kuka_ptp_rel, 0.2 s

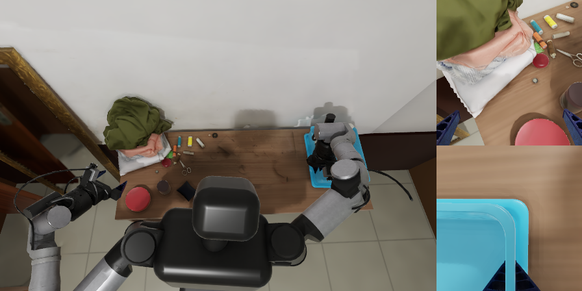R joints 85 -147 -67 -61 -116 79 89, 355 -472 42, -33 -12 -94, -7 99 -10, 6. L joints 66 50 69 -130 126 53 137, 237 415 204, 74 -32 -59, -38 -92 1, 103. Camera -43 -9 1136, 43 1 -90, 4 -100 1

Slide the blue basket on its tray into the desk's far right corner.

R: PTP_REL {A1 -0.03, A2 0.11, A3 0.03, A4 -0.15, A5 0.03, A6 -0.02, A7 0.05}
R: GRIP(0.0)
